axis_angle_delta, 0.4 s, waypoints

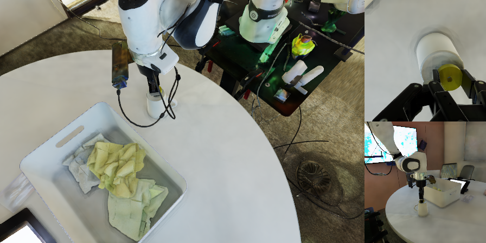R 511 -23 123, -3 0 -100, -58 -82 2, 35. Camera 745 374 773, -30 -34 -89, -75 67 0

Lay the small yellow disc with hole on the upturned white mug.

position: 0.1 0.1 -0.1; rotation: 0.09 -0.99 0.10 1.5; gripper: 0.0
